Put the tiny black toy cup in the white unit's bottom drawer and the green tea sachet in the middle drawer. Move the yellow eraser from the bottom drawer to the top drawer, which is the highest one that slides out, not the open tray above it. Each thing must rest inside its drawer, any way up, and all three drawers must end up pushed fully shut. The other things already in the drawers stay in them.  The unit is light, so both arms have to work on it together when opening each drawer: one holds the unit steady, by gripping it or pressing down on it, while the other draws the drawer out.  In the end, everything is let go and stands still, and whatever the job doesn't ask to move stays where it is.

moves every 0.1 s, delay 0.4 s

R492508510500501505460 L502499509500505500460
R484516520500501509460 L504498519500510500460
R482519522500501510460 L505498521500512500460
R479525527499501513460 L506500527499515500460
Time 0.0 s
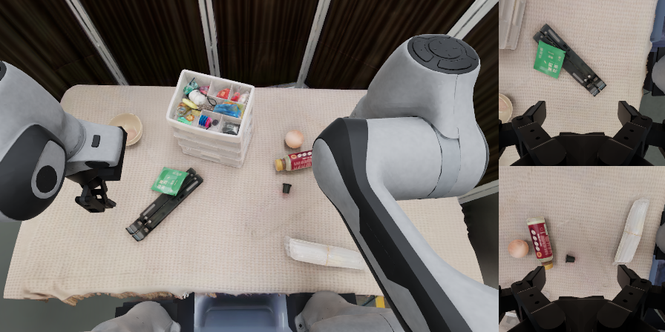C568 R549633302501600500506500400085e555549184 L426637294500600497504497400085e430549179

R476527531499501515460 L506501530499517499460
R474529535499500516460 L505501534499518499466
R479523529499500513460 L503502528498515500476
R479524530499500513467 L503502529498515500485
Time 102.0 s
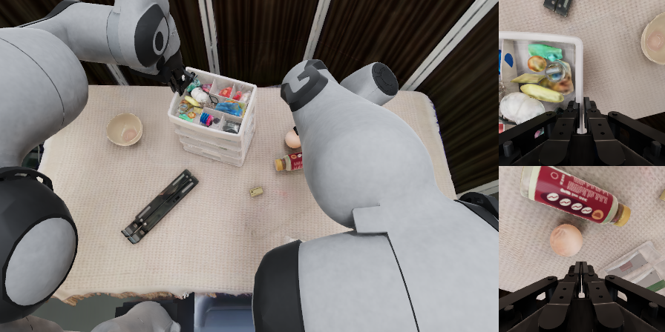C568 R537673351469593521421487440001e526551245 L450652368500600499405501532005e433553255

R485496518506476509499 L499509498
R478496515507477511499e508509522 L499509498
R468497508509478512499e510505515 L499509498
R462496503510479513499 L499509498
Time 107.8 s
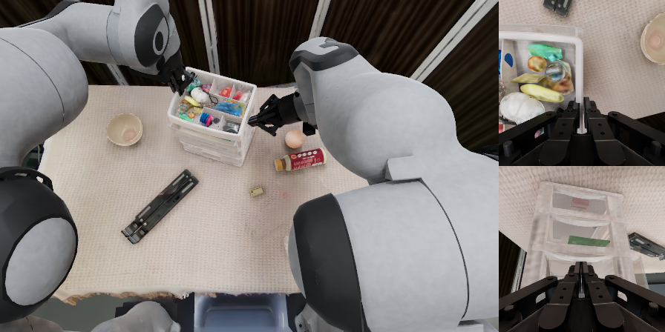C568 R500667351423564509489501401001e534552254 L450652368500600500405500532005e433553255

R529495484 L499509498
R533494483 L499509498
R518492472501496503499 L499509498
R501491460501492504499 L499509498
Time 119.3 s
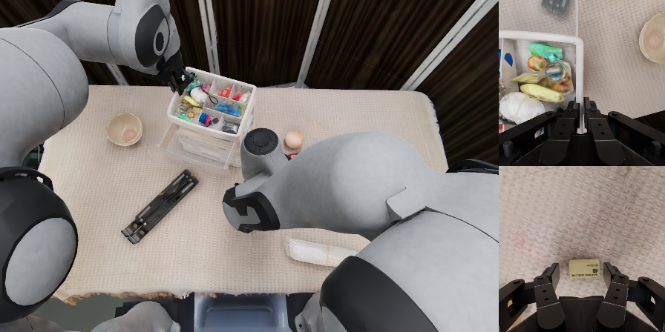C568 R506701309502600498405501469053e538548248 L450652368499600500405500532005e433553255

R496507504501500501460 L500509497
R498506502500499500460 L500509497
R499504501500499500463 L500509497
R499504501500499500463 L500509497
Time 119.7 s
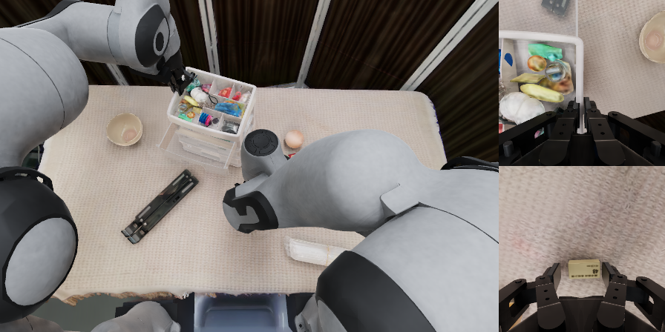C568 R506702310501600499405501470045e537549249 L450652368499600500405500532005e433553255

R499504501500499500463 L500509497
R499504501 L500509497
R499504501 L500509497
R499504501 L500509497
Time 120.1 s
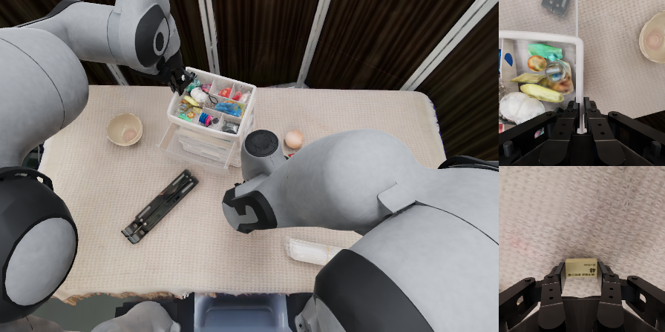C568 R505702310501600500404500471037e537549249 L450652368499600500405500532005e433553255

R499504501 L500509497
R499493501 L500509497
R499482501 L500509497
R499469501 L500509497
R500457500 L500509497
R502453498 L500509497
R505453496 L500509497
R507464494 L500509497
R508475493 L500509497
R508485492 L500509497
R509490491 L500509497
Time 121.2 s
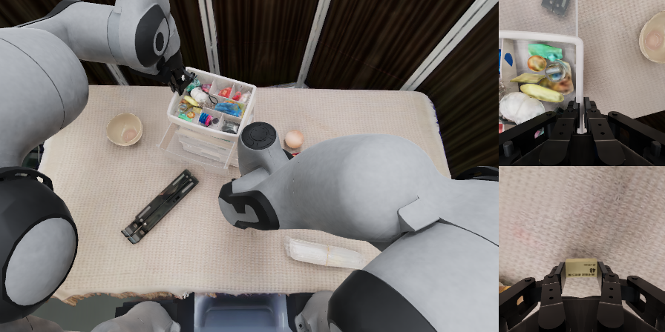C568 R503695312500600500405500470037e539547245 L450652368499600500405500532005e433553255

R508492492 L500509497
R506493494 L500509497
R503494496 L500509497
R501497498 L500509497
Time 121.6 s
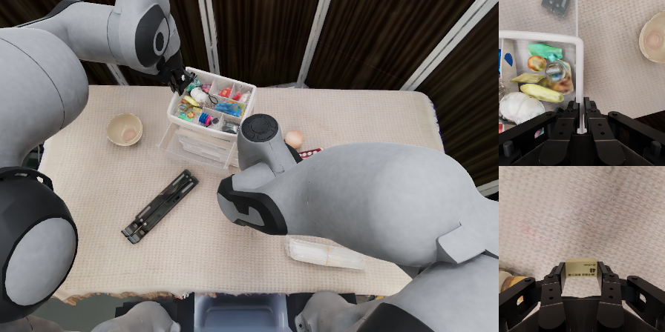C568 R503689312500600500404500470037e542545240 L450652368499600500405500532005e433553255

L500509497
L500509497
R499502501 L500509497
R499502502 L500509497
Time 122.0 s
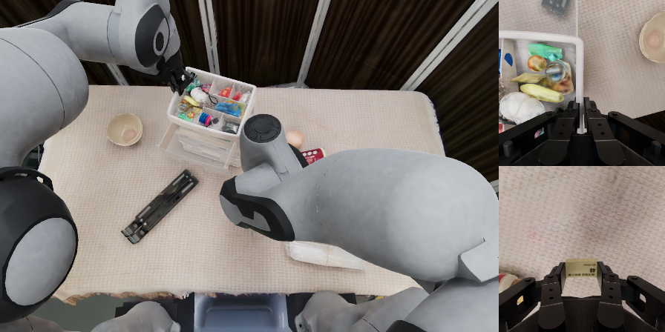C568 R505688310501600500405500470037e544544237 L450652368499600500405500532005e433553255

R499502502 L500509497
R499502502 L500509497
R499502502 L500509497
R499502502 L500509497
R499502502 L500509497
R499502502 L500509497
R498484503499500505490 L500509497
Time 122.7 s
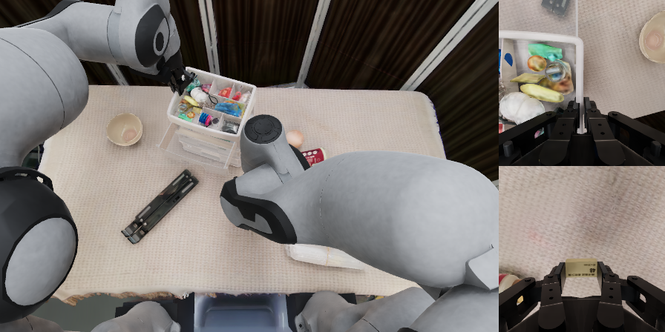C568 R505687310500600500405500470037e544544237 L450652368499600500405500532005e433553255

R496467504497499510490 L500509497
R493444505496498516490 L500509497
R491424505495497521490 L500509497
R484414504499497522490 L500509497
R478411503502498522490 L500509497
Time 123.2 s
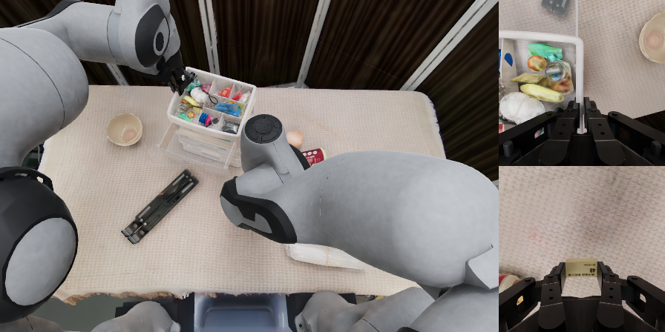C568 R505687310499600499404499471037e545544236 L450652368499600500405500532005e433553255

R467417504507500518490 L500509497
R458425505510503514490 L500509497
R453446507510505509490 L500509497
R450464509509508505490 L500509497
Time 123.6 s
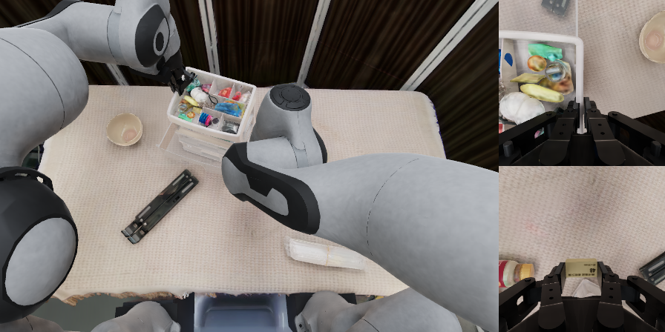C568 R503669314483599496405483472037e552542227 L450652368499600500405500532005e433553255

R450479513508510502490 L500509497
R463490511506508501490 L500509497
R468503515503508499490 L500509497
R473511518501508498490 L500509497
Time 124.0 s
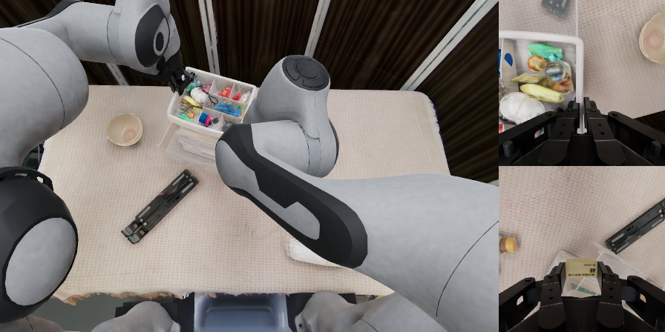C568 R492648317472596506407474474037e558541216 L450652368499600500405500532005e433553255

R474514520500508498490 L500509497
R475515520499508498490 L500509497
R478512518499506498490 L500509497
R482510516499505499490 L500509497
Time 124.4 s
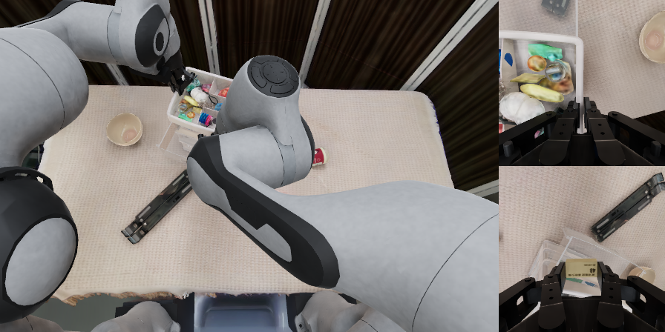C568 R481645319472595513405475481037e555541217 L450652368499600500405500532005e433553255

R486508514500504499490 L500509497
R488506512500504500490 L500509497
R489505511500503500490 L500509497
R490505510500503500490 L500509497
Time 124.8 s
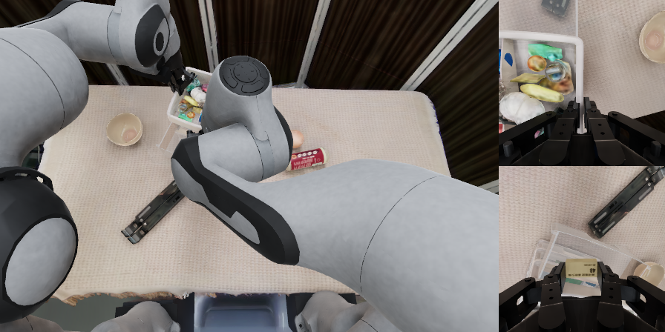C568 R475649322476596513403477488037e550542224 L450652368499600500405500532005e433553255

R490505510 L500509497
R491505509500502500490 L500509497
R492503508 L500509497
R494501507 L500509497
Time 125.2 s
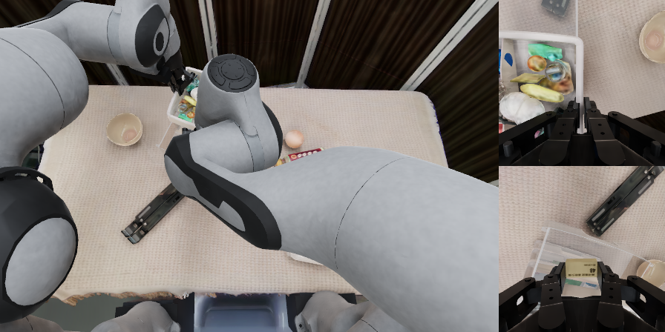C568 R473651324477596513403478492037e547542228 L450652368499600500405500532005e433553255

R495499506 L500509497
R496498505 L500509497
R496498504 L500509497
R497499504 L500509497
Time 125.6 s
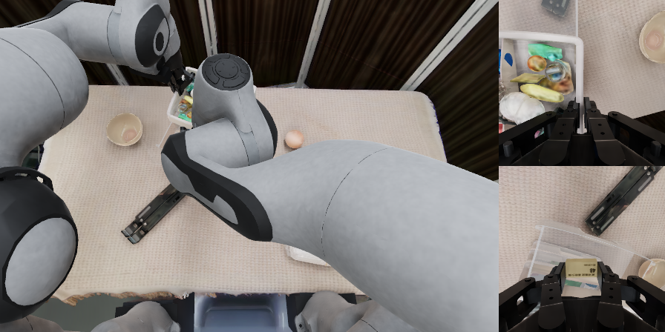C568 R471653326478597512403478494037e545543230 L450652368499600500405500532005e433553255

R498500503 L500509497
R499501502 L500509497
L500509497
L500509497
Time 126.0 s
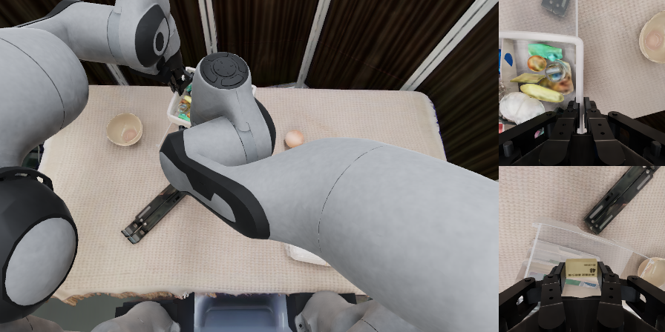C568 R471653326477597512403478494037e545543231 L450652368499600500405500532005e433553255

L500509497
L500509497
L500509497
R497508500 L500509497
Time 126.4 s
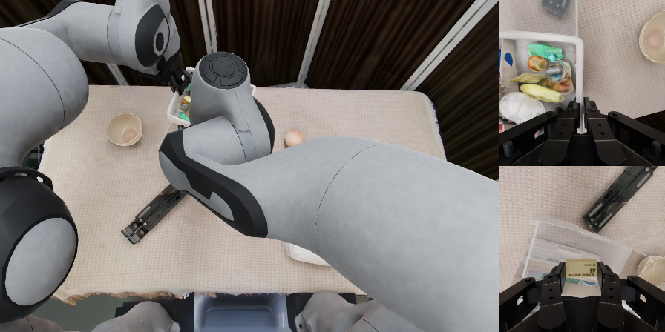C568 R470653327477597513403478494037e544543231 L450652368499600500405500532005e433553255

R494517501 L500509497
R492526502 L500509497
R491532502 L500509497
R492531502 L500509497
R492528501 L500509497
R493523501 L500509497
R492519501 L500509497
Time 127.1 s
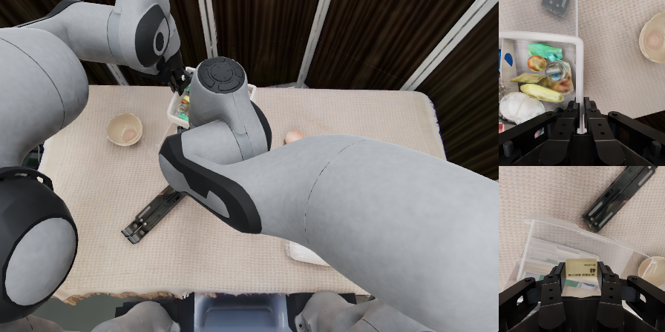C568 R469657328477596514403478494037e542543234 L450652368499600500405500532005e433553255

R493512500 L500509497
R494506500 L500509497
R495502499 L500509497
R496499499 L500509497
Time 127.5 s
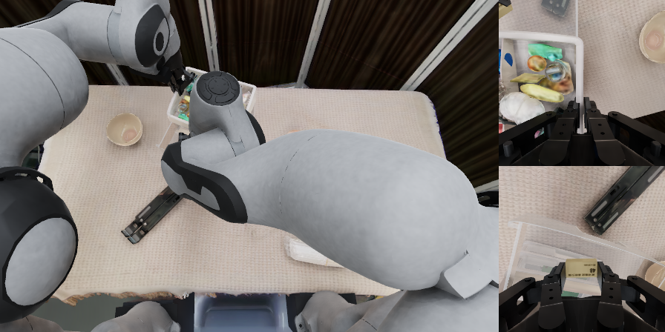C568 R468665329478597513402479494037e539545239 L450652368499600500405500532005e433553255

R497499498500500501514 L500509497
R497500498500500501511 L500509497
R498500498499500501511 L500509497
R499500499499500501505 L500509497
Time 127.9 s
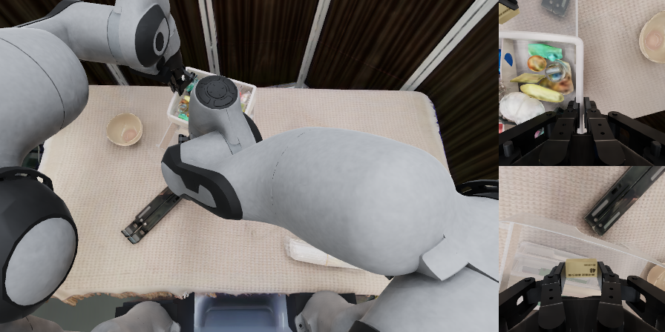C568 R467667329478597513402479494037e537546241 L450652368499600500405500532005e433553255

L500509497
R502500501 L500509497
R502500501 L500509497
L500509497
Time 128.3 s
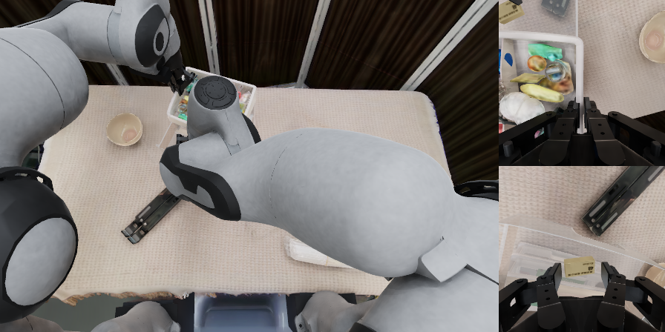C568 R466667329477597513403478494048e537546241 L450652368499600500405500532005e433553255

L500509497
L500509497
L500509497
L500509497
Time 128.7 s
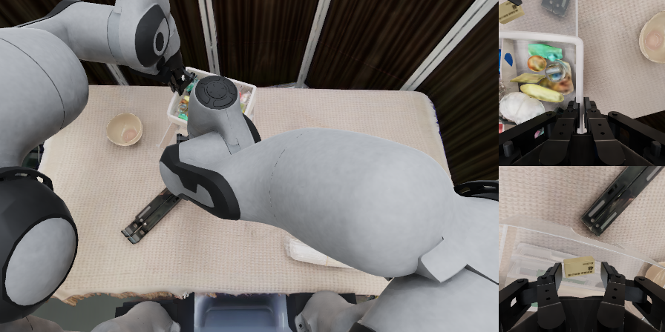C568 R466667329477596513403478495047e537546241 L450652368499600500405500532005e433553255

L500509497
R503490498 L500509497
R505480497 L500509497
R508469495 L500509497
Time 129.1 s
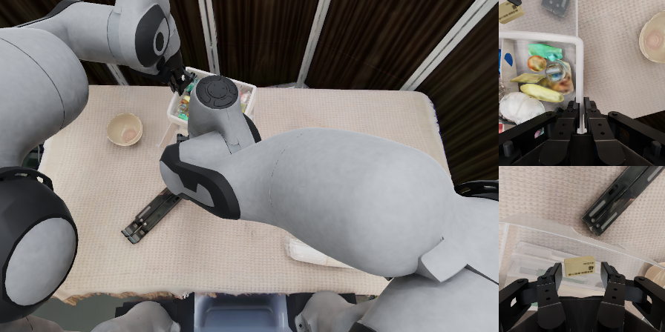C568 R466667329477596513403478494047e537546240 L450652368499600500405500532005e433553255

R511460492 L500509497
R512459491 L500509497
R512461490 L500509497
R511473491 L500509497
R509485492 L500509497
R508494493 L500509497
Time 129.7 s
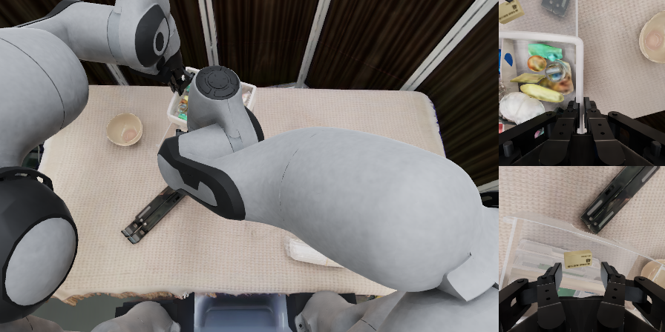C568 R467661329476596512403477494047e539545238 L450652368499600500405500532005e433553255

R508499494 L500509497
R508500494 L500509497
R508499495 L500509497
R507499495 L500509497
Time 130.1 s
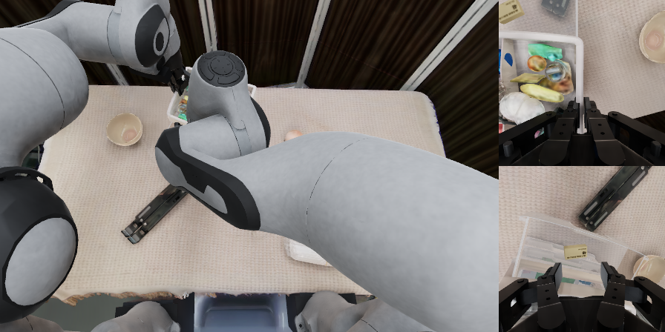C568 R468653328475596513403476494047e543543233 L450652368499600500405500532005e433553255

R506498496 L500509497
R504497496 L500509497
R502498497 L500509497
R501498499 L500509497
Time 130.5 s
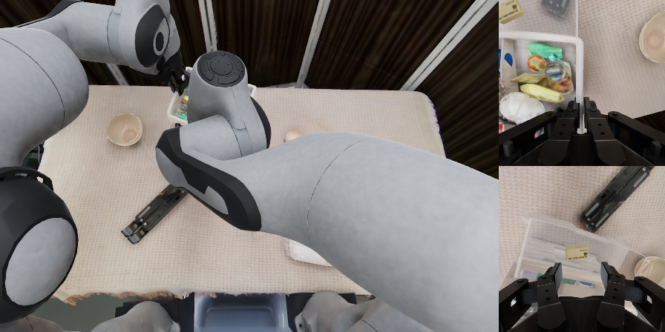C568 R468653328476596512403477493047e543543232 L450652368499600500405500532005e433553255

L500509497
L500509497
R499501501 L500509497
R499501501 L500509497
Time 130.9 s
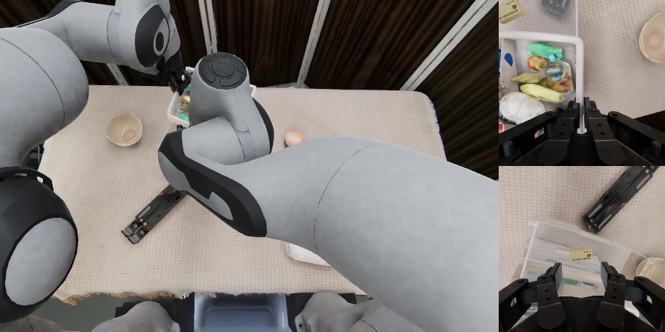C568 R470653327477597513403478493047e544543231 L450652368499600500405500532005e433553255

R499501501 L500509497
R498501501 L500509497
R499501501 L500509497
R499501501 L500509497
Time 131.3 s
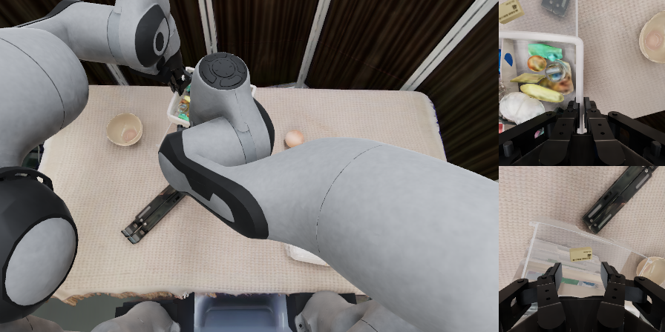C568 R470653327477596513403478494047e544543231 L450652368499600500405500532005e433553255

R499501501 L500509497
R497497493499499505460 L500509497
R495494486499499511460 L500509497
R494488476498498519460 L500509497
R495483470498497524466 L500509497
R500483464498497526476 L500509497
R503485461498498527485 L500509497
R507494457497499526500 L500509497
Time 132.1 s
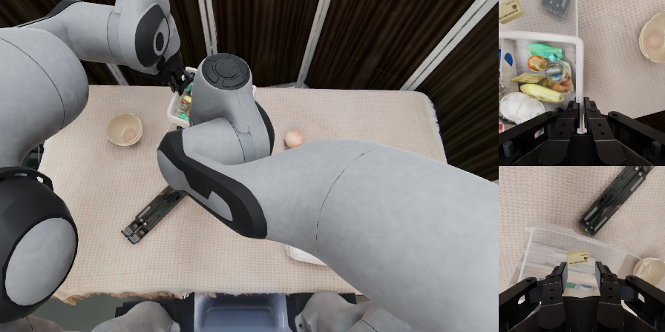C568 R468652324472596511404473495029e545543230 L450652368499600500405500532005e433553255

R511503454497501524500 L500509497
R511506463498501518500 L500509497
R515515469498504514500 L500509497
R517521474498507512499 L500509497
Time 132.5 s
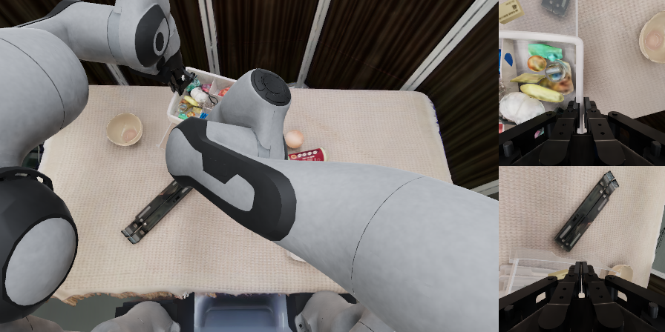C568 R466649314449586504414449497001e551542224 L450652368499600500405500532005e433553255

R520528477497509512499 L500509497
R524531492501515509499 L500509497
R527530507504520506499 L500509497
R524522519506520503499 L500509497
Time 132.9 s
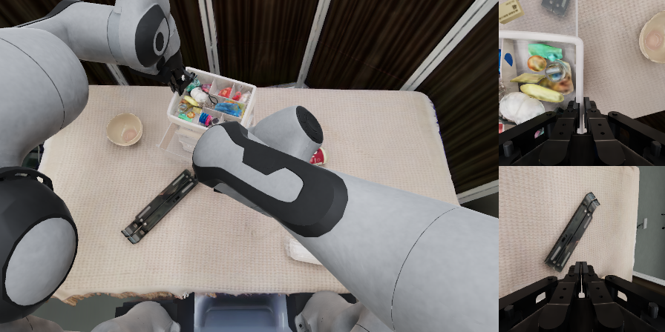C568 R468653303434575501425434504001e557541220 L450652368499600500405500532005e433553255

R521517526507518501499 L500509497
R516511531506513499499 L500509497
R514507533506508498499 L500509497
R513504539505510498499 L500509497
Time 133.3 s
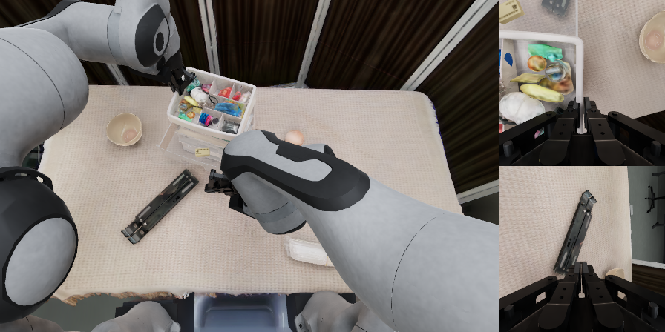C568 R474661300427568510434427517001e558541220 L450652368499600500405500532005e433553255

R513503543504513498499 L500509497
R515503548504518498499 L500509497
R515504548503520497499 L500509497
R513504541503517497499 L500509497
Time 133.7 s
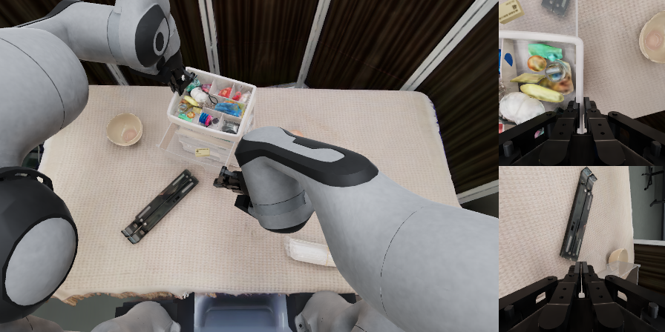C568 R478664305428567521438425523001e556541222 L450652368499600500405500532005e433553255

R512504538503515497499 L500509497
R512504534503513497499 L500509497
R511504531503511497499 L500509497
R511504528503508496499 L500509497
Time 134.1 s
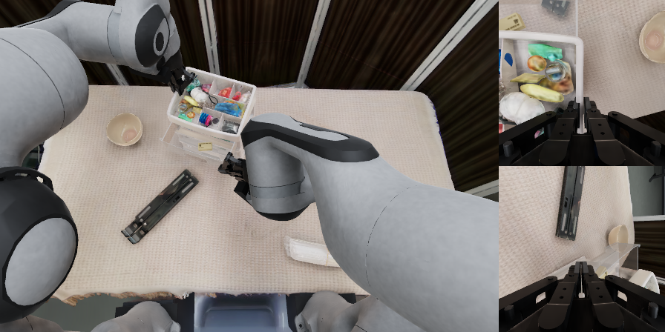C568 R481664315432566532442425533001e553542226 L450652368499600500405500532005e433553255

R510504525503506496499 L500509497
R510504523503505496499 L500509497
R509504519502504497499 L500509497
R509504518502503497499 L500509497
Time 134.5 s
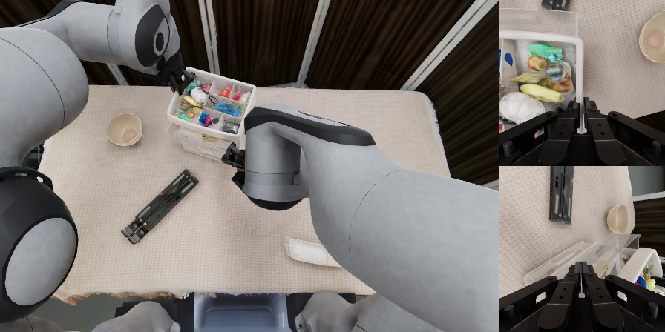C568 R483664322436566540447425539001e550542229 L450652368499600500405500532005e433553255

R509504518502502497499 L500509497
R509504518502502497499 L500509497
R508504517502502497499 L500509497
R507504514502501497499 L500509497
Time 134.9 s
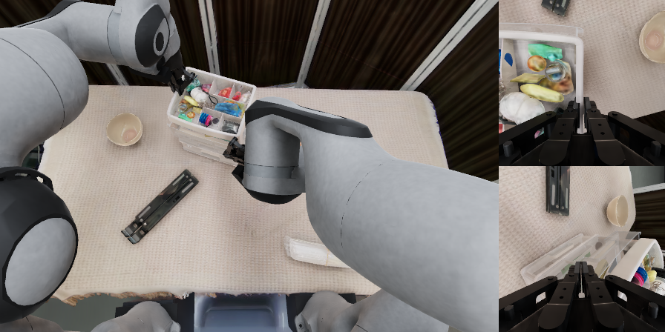C568 R484664325438566542447425540001e549542230 L450652368499600500405500532005e433553255

R507504512502501497499 L500509497
R506503510502500497499 L500509497
R506503510502500497499 L500509497
R506503509502500497499 L500509497
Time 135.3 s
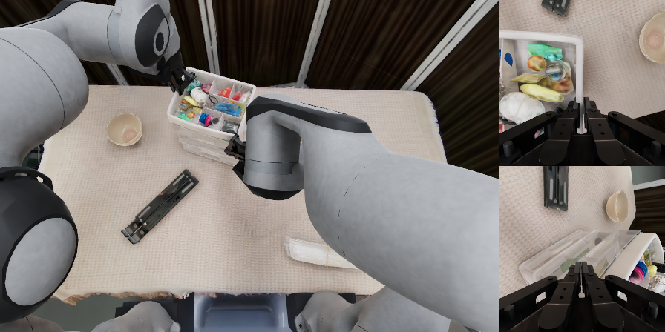C568 R485664328439566543448425541001e548542231 L450652368499600500405500532005e433553255

R505503508 L500509497
R504503506 L500509497
R503502503 L500509497
R502501502 L500509497
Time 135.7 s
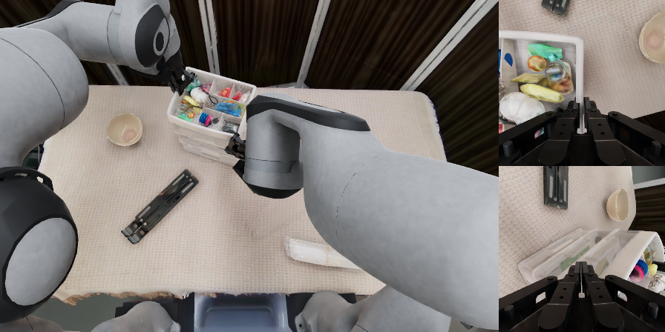C568 R485664329439566543447425541001e548543232 L450652368499600500405500532005e433553255

R502501502 L500509497
R501501502 L500509497
R501501502 L500509497
R501501502 L500509497
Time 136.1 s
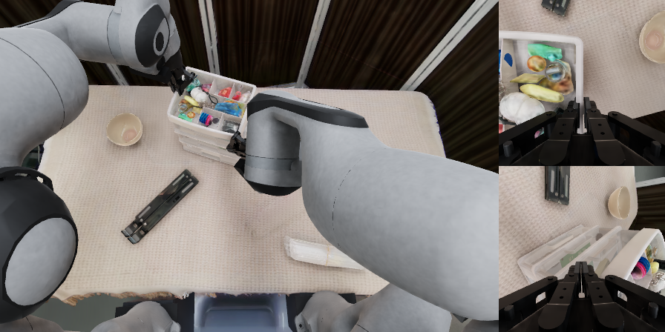C568 R486665330440567544446426539001e547543233 L450652368499600500405499532005e433553255

L500509497
L500509497
L500509497
L500509497
R507500492 L500505497500499499517
R514499483 L500501497500499499517
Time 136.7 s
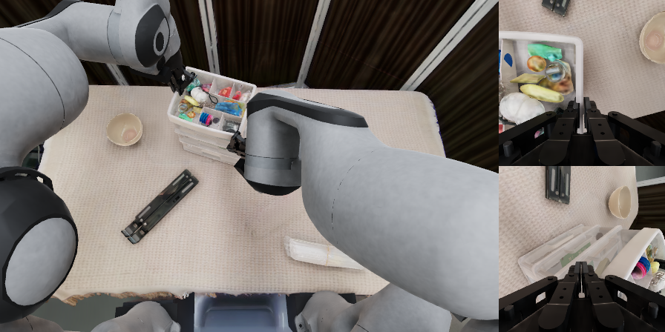C568 R487665330440567544446426539001e547543233 L450652368499600500405499532005e433553255

R522494475 L500500497500499499516
R527489468 L500496499501499499507
R527473468500499503499 L500492500
R526459470501498505499 L500490500
R520454474500498506499 L500477500
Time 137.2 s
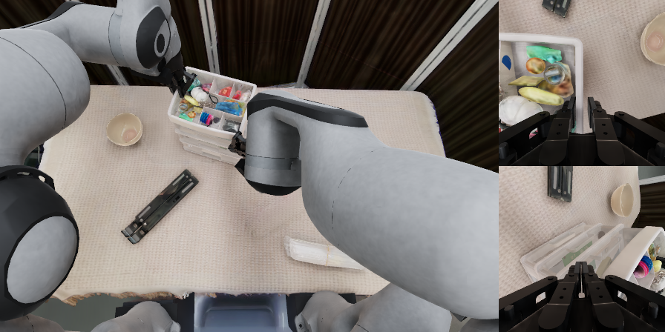C568 R488665330442568545445427540001e548543232 L450654368499600499405500532019e433554256

R514457474500498507499 L499464500
R506469474499498507499 L499464499
R500482474498498506499 L499460496
R496492475498498505499 L499462494
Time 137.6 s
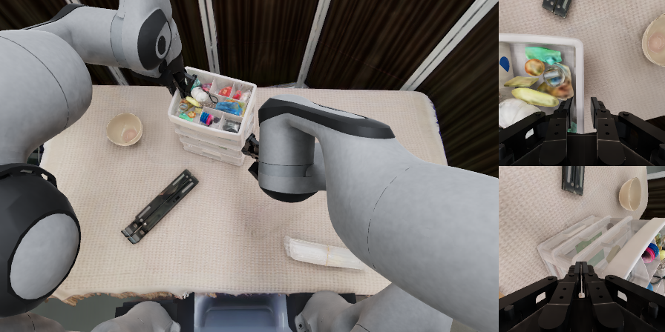C568 R498662328445570546443429541001e554542227 L450655368499600498405500532022e433554256

R495497477497498504499 L499464494
R494499479497498504499 L500468494
R494498480497498504499 L500474494
R493497483498498504499 L500477494
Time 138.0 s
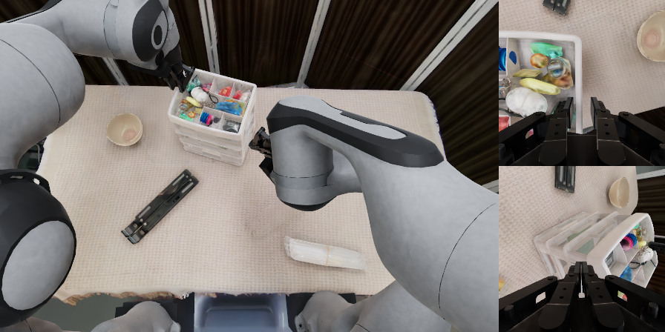C568 R502653327444568547444427539001e563542219 L450648369499600501405499532022e433553254

R494495488499498504499 L500479493
R496494493500499503499 L500479493
R498495498 L500479493
R499498501 L500478493
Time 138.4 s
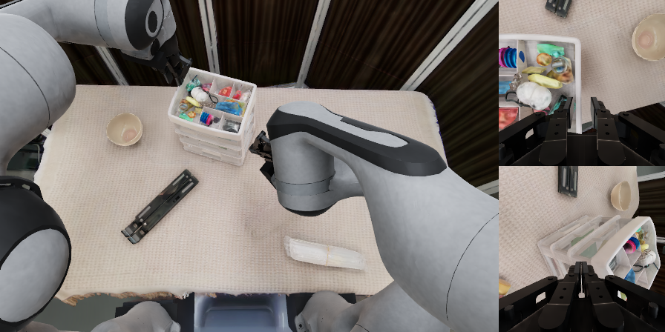C568 R502654324443569545445427541001e564542217 L450642369499600501405499532022e433552253

L501478493
R499502502 L501481493
R500502502 L501484493
R500502502 L501487493
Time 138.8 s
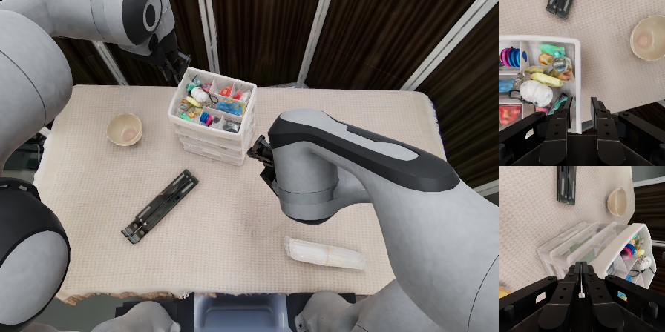C568 R501652321441567545446426540001e567543215 L449639369499600501405499531022e433552252

R500502502 L501488493
R500502502 L501489494
R500503502 L500492496
R500502502 L499496497
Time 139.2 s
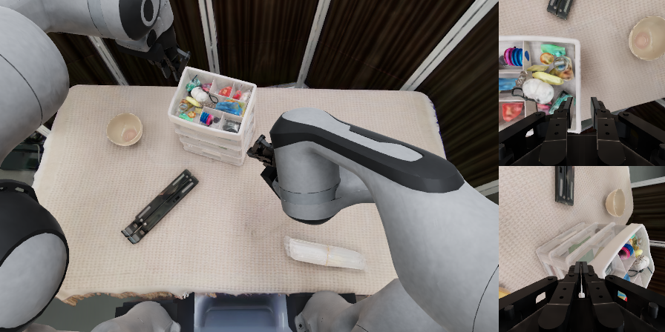C568 R500652321440567545447426540001e568543214 L449637369499600501405499531022e433551252

R500502502
R500501502 L499502500
R499499503 L499503500
R499499503 L499503500
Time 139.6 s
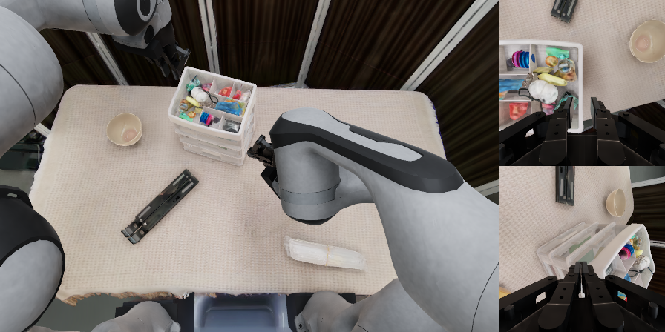C568 R500652321440567544447426540001e568543214 L450634368500600500405500531022e433551250

R499498503 L499503500
L500503500
L500502501
hold
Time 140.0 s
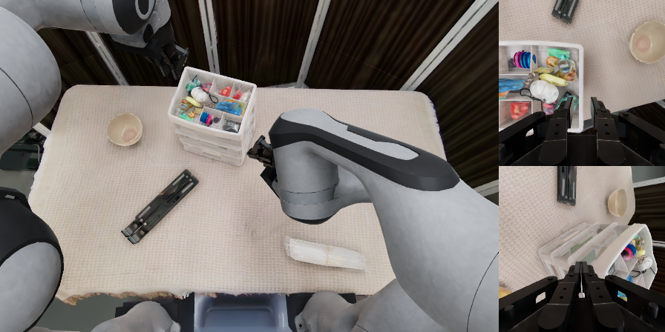C568 R501653321441567544446426541001e567543215 L450633368500600500405500530022e432550250

hold
hold
R506496493500499500540 L501495502500501500540
R511492488500499500540 L501490502500501500540
